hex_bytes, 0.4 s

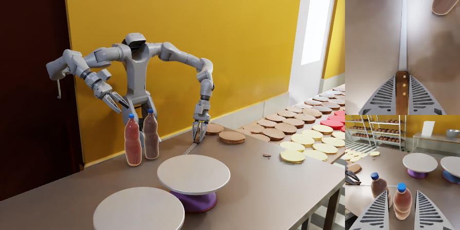R -253 504 1478, 73 60 -32, -40 0 -92, 69. L 152 783 1720, -19 91 -38, -90 0 44, 33. Camera 812, 0 34 94, 100 0 0

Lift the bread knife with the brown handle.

8008008008008008006A385D80574A7FA8057FEFFF
